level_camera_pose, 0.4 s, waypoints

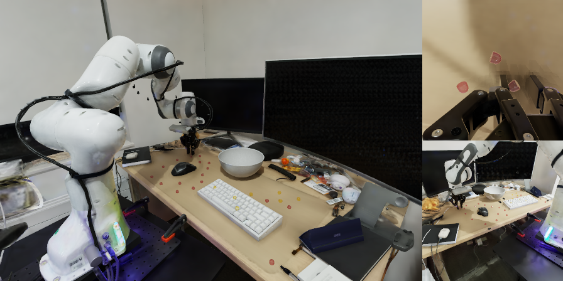R -138 487 1158, -2 100 -2, -82 0 58, 31. Camera 503, -1 34 94, 100 4 0
R466622540498600498418500558031

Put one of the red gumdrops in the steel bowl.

R467622540500600500418500557028
